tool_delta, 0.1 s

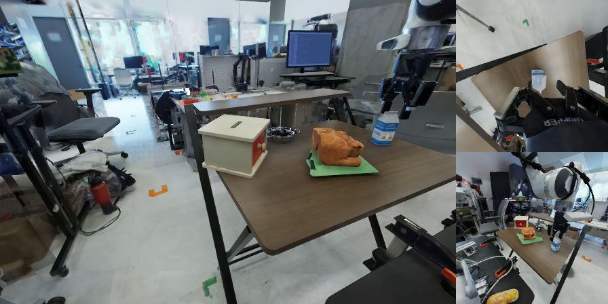R 495 168 546, 0 100 -2, -1 -2 -100, 68. Camera 268, -2 45 89, 100 4 0

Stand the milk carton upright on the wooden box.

R497491516502500497499
